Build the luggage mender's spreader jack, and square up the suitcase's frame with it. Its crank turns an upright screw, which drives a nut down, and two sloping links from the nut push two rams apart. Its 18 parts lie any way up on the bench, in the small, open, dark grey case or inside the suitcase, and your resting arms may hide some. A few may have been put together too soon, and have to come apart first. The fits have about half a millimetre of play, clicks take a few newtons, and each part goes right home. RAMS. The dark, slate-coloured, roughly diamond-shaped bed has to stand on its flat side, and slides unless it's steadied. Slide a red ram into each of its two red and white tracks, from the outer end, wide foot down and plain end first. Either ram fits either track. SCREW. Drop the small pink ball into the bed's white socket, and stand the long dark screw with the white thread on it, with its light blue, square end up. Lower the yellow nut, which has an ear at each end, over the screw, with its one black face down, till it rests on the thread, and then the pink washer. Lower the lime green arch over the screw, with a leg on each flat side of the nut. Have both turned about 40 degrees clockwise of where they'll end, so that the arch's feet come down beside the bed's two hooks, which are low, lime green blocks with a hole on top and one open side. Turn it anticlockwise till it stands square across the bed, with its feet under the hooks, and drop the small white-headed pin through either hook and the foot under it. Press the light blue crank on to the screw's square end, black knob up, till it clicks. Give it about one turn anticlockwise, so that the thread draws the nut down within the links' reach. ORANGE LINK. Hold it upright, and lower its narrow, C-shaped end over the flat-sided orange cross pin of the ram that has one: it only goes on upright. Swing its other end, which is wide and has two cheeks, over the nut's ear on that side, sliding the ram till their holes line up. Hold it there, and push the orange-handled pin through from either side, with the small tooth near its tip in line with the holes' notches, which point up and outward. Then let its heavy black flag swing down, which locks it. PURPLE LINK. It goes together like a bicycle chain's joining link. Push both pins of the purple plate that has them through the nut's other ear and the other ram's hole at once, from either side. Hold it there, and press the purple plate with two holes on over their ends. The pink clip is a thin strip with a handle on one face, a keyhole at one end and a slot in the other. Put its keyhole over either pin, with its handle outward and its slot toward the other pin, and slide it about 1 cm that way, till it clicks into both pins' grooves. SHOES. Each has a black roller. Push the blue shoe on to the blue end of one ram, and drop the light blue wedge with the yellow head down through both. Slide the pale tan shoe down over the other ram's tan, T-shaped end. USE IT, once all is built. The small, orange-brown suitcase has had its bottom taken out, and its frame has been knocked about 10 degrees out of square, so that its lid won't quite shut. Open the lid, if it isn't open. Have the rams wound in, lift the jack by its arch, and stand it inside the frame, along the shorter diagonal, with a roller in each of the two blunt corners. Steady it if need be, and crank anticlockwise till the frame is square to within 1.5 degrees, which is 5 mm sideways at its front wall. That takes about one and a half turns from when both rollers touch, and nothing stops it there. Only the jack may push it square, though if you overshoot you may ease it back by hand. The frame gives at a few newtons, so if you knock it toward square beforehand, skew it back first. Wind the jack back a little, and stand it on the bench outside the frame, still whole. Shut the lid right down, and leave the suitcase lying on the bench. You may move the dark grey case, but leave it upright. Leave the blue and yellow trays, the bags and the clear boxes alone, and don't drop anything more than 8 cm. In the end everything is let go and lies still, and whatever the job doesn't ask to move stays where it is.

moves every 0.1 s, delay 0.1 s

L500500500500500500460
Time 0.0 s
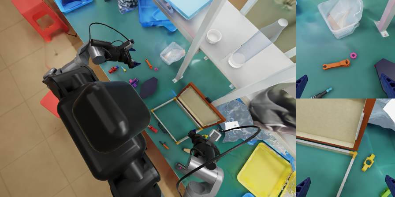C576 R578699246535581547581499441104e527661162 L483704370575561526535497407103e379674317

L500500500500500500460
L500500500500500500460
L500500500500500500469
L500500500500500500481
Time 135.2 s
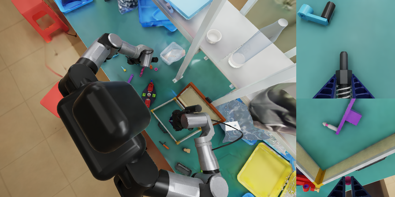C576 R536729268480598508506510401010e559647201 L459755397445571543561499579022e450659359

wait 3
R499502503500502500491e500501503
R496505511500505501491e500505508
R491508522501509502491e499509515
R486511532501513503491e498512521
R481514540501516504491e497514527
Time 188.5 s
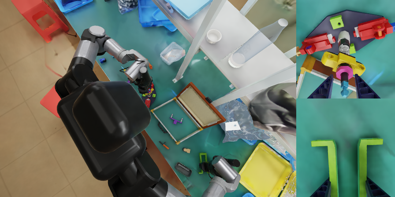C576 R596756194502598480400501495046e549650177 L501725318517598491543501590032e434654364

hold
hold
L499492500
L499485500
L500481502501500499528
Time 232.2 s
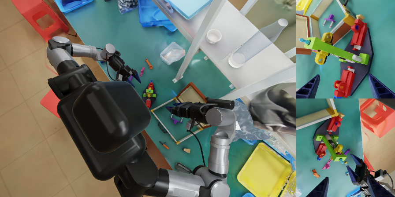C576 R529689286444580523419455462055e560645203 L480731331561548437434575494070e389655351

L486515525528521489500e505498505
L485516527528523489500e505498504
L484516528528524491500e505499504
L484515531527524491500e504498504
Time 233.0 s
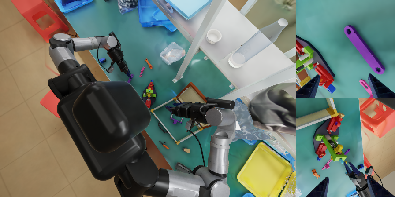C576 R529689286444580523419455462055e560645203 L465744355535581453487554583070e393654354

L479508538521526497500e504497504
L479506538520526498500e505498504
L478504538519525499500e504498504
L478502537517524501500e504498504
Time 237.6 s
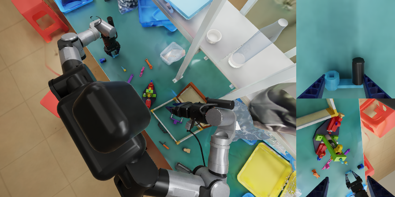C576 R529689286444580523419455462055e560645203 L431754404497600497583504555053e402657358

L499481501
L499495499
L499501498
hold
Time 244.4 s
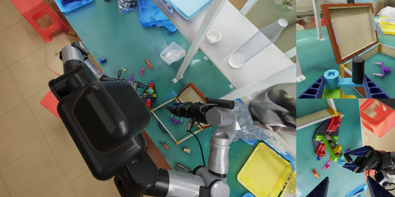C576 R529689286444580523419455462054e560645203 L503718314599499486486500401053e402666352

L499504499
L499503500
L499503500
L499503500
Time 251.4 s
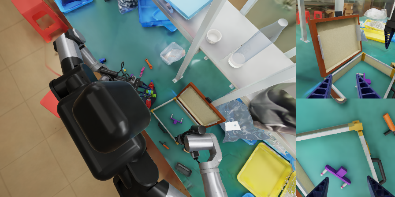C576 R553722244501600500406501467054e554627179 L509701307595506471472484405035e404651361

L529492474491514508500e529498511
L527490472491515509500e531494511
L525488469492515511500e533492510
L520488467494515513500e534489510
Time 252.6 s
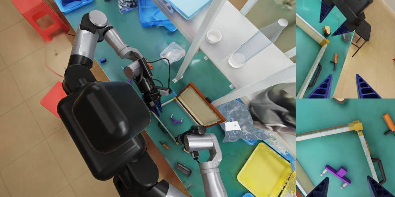C576 R553722244501600500406501467054e554627179 L515690272541552426457439433035e443631368

L475490494513508516500e523468493
L474492500514506515500e520468492
L473491503515505514500e518469491
L475492507515504513500e515471490
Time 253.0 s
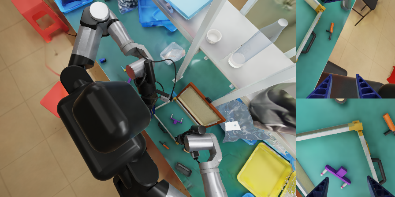C576 R553722244501600500406501467054e554627179 L504687272519574435466443425035e451619365

L478492510514503510500e512473490
L481493512514501508500e509476490
L483494511513501507500e508479491
L487494509510501505500e506483492
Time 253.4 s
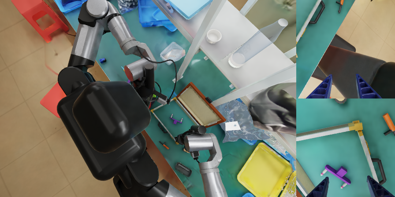C576 R553722244501600500406501467054e554627179 L495684276506587451471454416035e455610362

L492496508507500503500e503488494
L495497505504500502500e502493497
L497499502e502497498
hold
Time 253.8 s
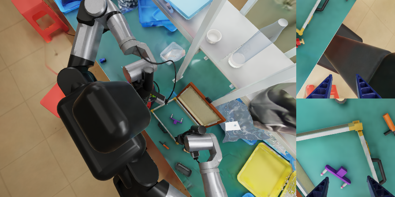C576 R553722244501600500406501467054e554627179 L492683278503590456473459413035e456606360

hold
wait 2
L503506505503499501500e506500497
L510520519510498505500e517502492
L516536539518497510500e529506486
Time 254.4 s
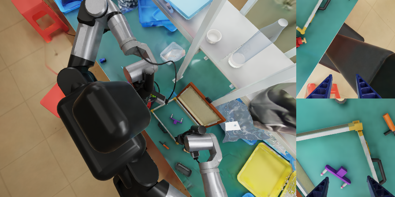C576 R553722244501600500406501467054e554627179 L494686281501593462475464410035e460606358

L518545554524495513500e535508481
L515544561526494513500e535509478
L510535557524496511500e529508479
L506521540517497507500e519505485
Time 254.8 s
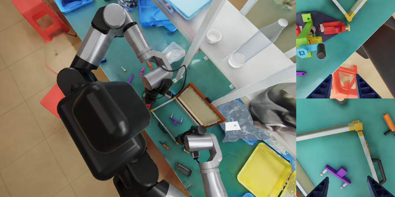C576 R553722244501600500406501467054e554627179 L499703304485599496484493401035e471609352

L503507517507499503500e508502493
L502501504
hold
hold
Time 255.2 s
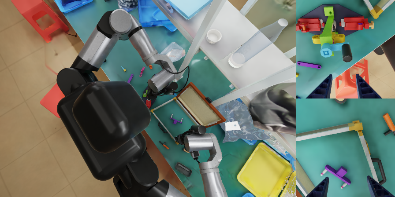C576 R553722244501600500406501467054e554627179 L500705308483598501485499401035e475610349

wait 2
L501508499
L501515498
L500518498
L501515498
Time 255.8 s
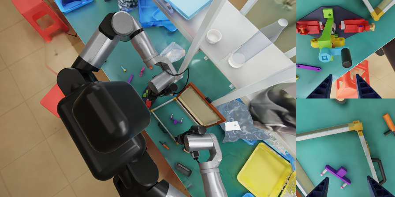C576 R553722244501600500406501467054e554627179 L501710308483598502485499401035e476612348

L501513498
L501508499
L500506499
L501506499
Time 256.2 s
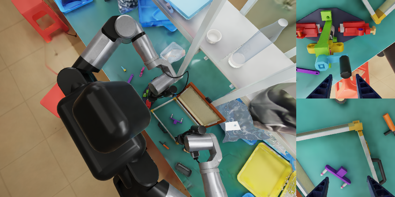C576 R553722244501600500406501467054e554627179 L501713307483598502485499401035e478615347

L500507499
L500506499
L500506499
L501506499
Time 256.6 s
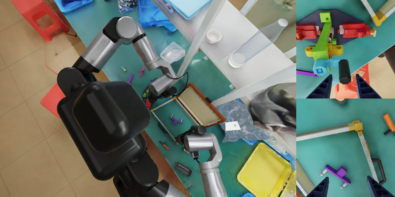C576 R553722244501600500406501467054e554627179 L501715307483598502485499401035e478616347

L500505500
L500503500501499500495
L500502500501499500495
L500501499500500500494e499505502
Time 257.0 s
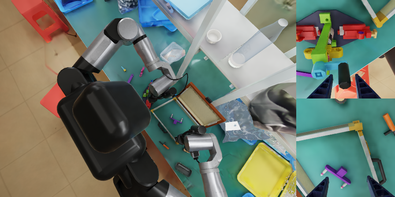C576 R553722244501600500406501467054e554627179 L501717307482598502485500401031e479617347

L501500500500500500494e498504503
L500500499499499500494
L500500500500500500494
L500500500500500500494
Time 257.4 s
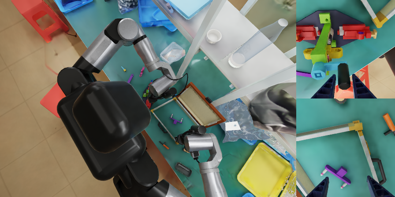C576 R553722244501600500406501467054e554627179 L501717307483598502486499401023e479618347

L500500500500500500494
L500500500500500500494
L500500500500500500494
L500500500500500500494
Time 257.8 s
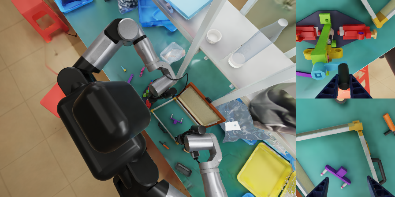C576 R553722244501600500406501467054e554627179 L501717307483598502486500401017e479618347

L500500500500500500495
L500500500500500500495
L500500500500500500507
hold
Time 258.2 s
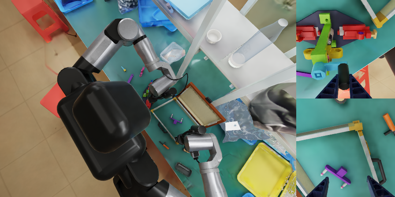C576 R553722244501600500406501467054e554627179 L501717307483598502486500401016e479618347

hold
hold
L509500502
L517501504
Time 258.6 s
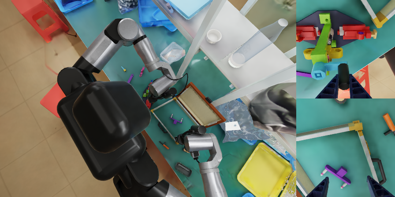C576 R553722244501600500406501467054e554627179 L502717307482598502485500401016e479618347

L520501507
L519501509
L516501512
L513501515
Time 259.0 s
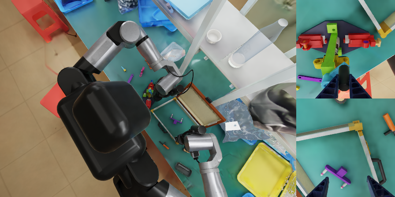C576 R553722244501600500406501467054e554627179 L510717311482598502485499401016e480619346

L509501518
L506501520
L501501521
L498501521
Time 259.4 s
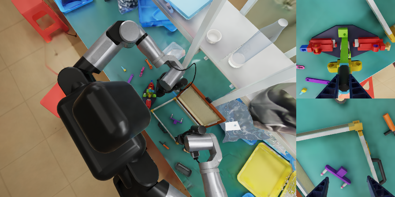C576 R553722244501600500406501467054e554627179 L512717318483598502485499401016e479620348

L493501519
L489501517
L485501514
L483501511
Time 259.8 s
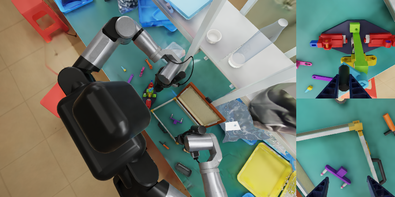C576 R553722244501600500406501467054e554627179 L509717325483599502486500401016e474619352

L481501507
L479501503
L479501498
L479501495
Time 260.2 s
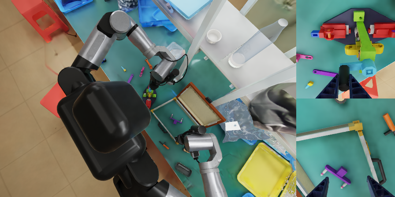C576 R553722244501600500406501467054e554627179 L501716326483599502486500401016e469618356

L481501492e492503506
L483501489e494504505
L486501484
L488501482
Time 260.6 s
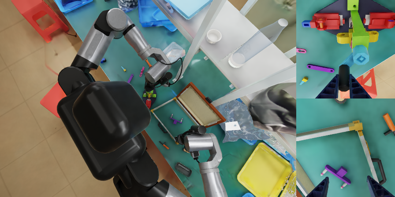C576 R553722244501600500406501467054e554627179 L495717323483598502486500401016e467618357

L494501480
L498500479
L503500479
L506500479
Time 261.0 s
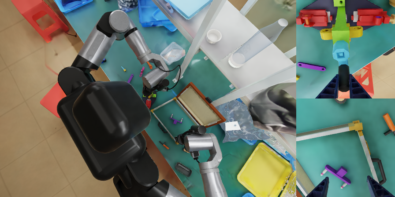C576 R553722244501600500406501467054e554627179 L493717315482598502486500401016e471619355

L512500483
L515500485
L519500489
L520500493
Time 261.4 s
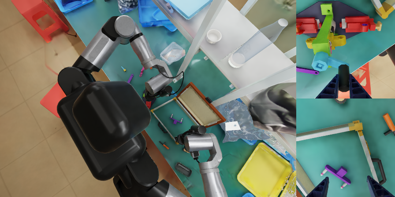C576 R553722244501600500406501467054e554627179 L498717308482598502485499401016e476620350

L521500498
L521500500
L521500505
L520500508
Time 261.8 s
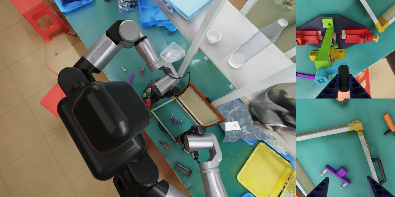C576 R553722244501600500406501467054e554627179 L506717308482598502485499401016e479621347

L516500512
L513500514
L509500517
L507500519
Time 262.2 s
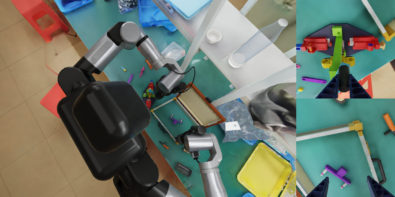C576 R553722244501600500406501467054e554627179 L512717314483598502485499401016e480622347

L503500512
L500500510
L498500511
L497500512
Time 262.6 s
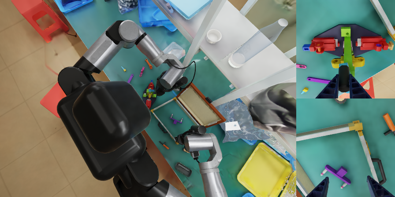C576 R553722244501600500406501467054e554627179 L512717319483598502486500401016e478622348

L497501507
L497501504
L496501504
L496500505
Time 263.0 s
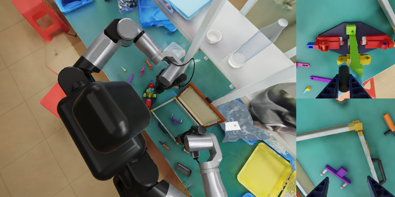C576 R553722244501600500406501467054e554627179 L511717322483598502486500401016e476622350

L496500504
L496501504
L496501504
L497501504
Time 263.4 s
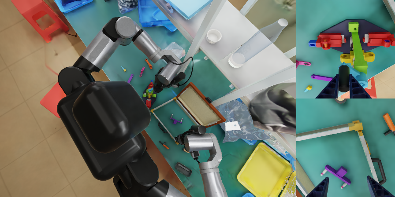C576 R553722244501600500406501467054e554627179 L509717323483598502486500401016e475621351

L498500502
hold
hold
hold
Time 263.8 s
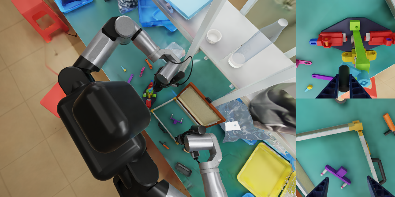C576 R553722244501600500406501467054e554627179 L509717324483598502486500401016e474621352

hold
L500500500500500500514
L500500500500500500514
L500500500500500500509
hold
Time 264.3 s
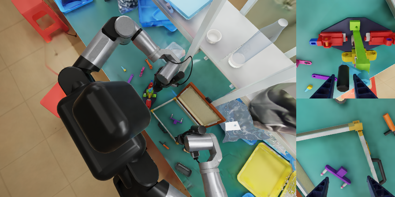C576 R553722244501600500406501467054e554627179 L509717324482598502486500401029e474621352

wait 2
L501491499
L502481499
L503471500500500499534
L503467500500500499534
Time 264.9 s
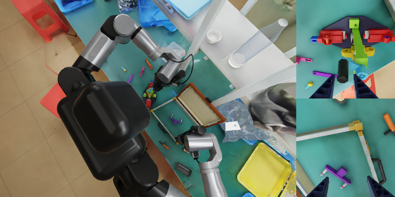C576 R553722244501600500406501467054e554627179 L509710324482598502486499401041e473617352

L502460500500501500521
L502455500
L503472500
L503491500
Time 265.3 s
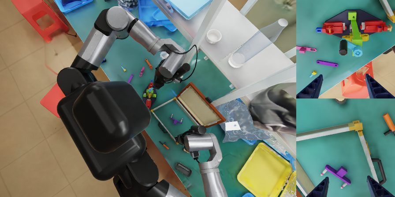C576 R553722244501600500406501467054e554627179 L510696324482598502485499401061e471611352

hold
hold
L500500500500501500500e499500501
L499502500499505499500e498501502
L498505500498511499500e497502503
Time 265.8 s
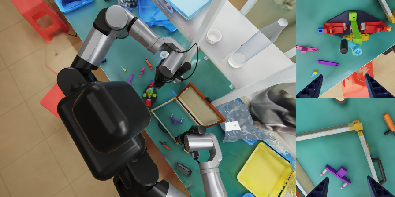C576 R553722244501600500406501467054e554627179 L510696324483599502482499402061e471610352

L496507499498516499500e497504504
L495508499497520499500e496506505
L494510498496525499500e494507506
L494511498496528498500e494507507
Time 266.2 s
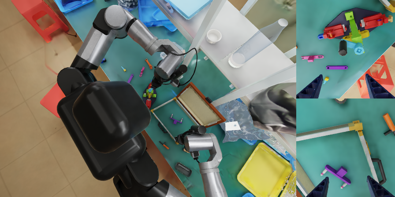C576 R553722244501600500406501467054e554627179 L508699324485599503454496411061e469612354

L494511496496530498500e493507507
L494510495495531498500e493508507
L494510494495532498500e492508507
L494510494496532497500e492508507
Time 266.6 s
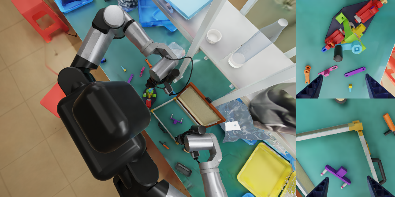C576 R553722244501600500406501467054e554627179 L506703323490599503419493441061e467615357

L494509492496532497500e492508507
L495508492497531497500e492507506
L496506492497529497500e493507505
L495505492497526497500e493506505
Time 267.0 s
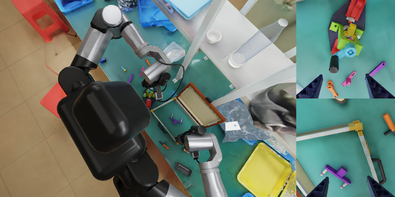C576 R553722244501600500406501467054e554627179 L505706320495600502401496484061e464618359

L496504493498523497500e494505505
L497504493499519498500e496505503
L498503494499513498500e497504502
L498501496499508499500e497502502
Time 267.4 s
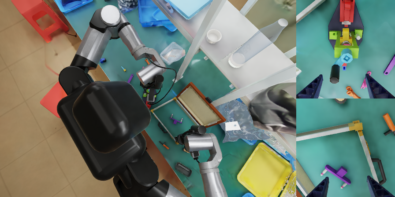C576 R553722244501600500406501467054e554627179 L504708318499600501401499511061e462620361

L499500498499503500500e498501501
hold
hold
hold
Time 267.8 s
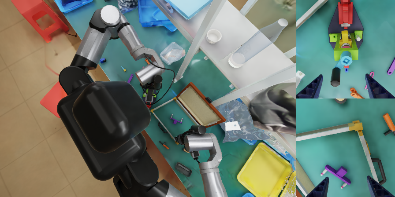C576 R553722244501600500406501467054e554627179 L504708317499600500401499514061e462621361

hold
L499514499
L498525499
L496522498
L497517499
L499517499
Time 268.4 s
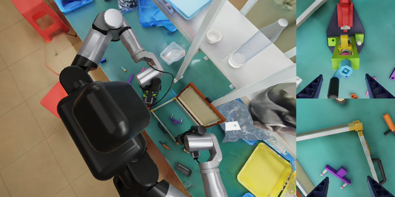C576 R553722244501600500406501467054e554627179 L503716317500600500401500514061e463625361

L497517499
L498513499
L498509499
L499507500
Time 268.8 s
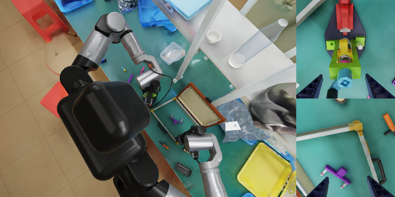C576 R553722244501600500406501467054e554627179 L503721317499600500401499514061e463628360

L500507500
L500507500
L499506500
L499506500
